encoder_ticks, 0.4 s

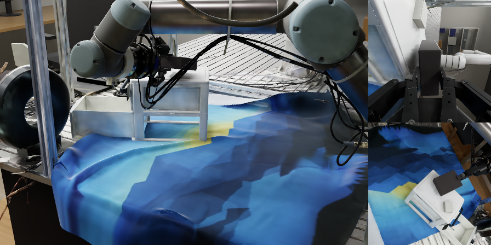R joints 24 -47 49 -39 -157 55, 655 62 261, 7 -97 -23, 5 -23 97, 36. Camera 33 1107 564, 44 -82 -37, -88 -48 1
2323,1514,2610,1608,262,2677,36

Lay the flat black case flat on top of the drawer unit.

2322,1512,2628,1621,257,2716,0
